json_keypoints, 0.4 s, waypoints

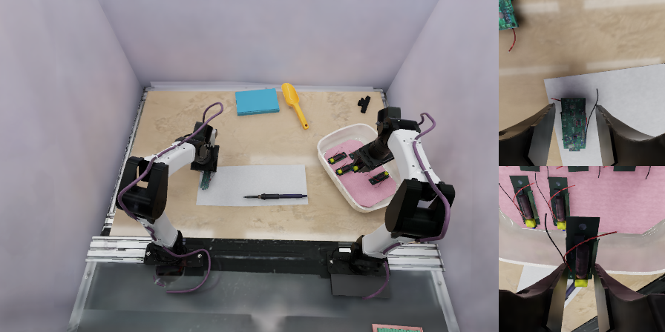R 306 -319 137, 17 -7 -98, -87 -49 -11, 29. L 326 231 35, 36 -2 -93, -6 -100 0, 45. Camera -163 24 977, 47 4 -88, 5 -100 -2
{"right": {"points": [286.4, -310.6, 255.2, 327.5, -307.5, 139.8, 285.1, -331.2, 134.5]}, "left": {"points": [282.8, 233.5, 147.2, 324.1, 198.1, 35.4, 328.1, 262.9, 35.3]}}

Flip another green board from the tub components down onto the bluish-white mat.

{"right": {"points": [247.3, -254.0, 290.8, 326.5, -204.7, 214.0, 307.6, -215.8, 193.3]}, "left": {"points": [275.4, 212.1, 213.3, 339.4, 131.3, 132.4, 336.4, 230.6, 98.9]}}
